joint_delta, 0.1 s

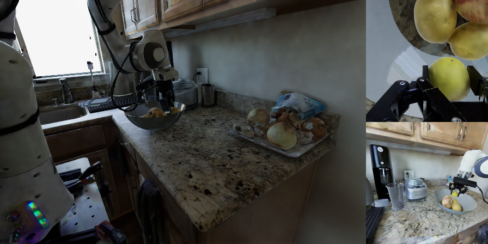R joints 19 11 4 -137 -11 158 79, 505 209 83, 18 1 -98, 72 68 14, 54. Camera 114 -480 342, 51 78 -36, 82 -56 -4

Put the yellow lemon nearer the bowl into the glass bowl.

R500491499481497509505466
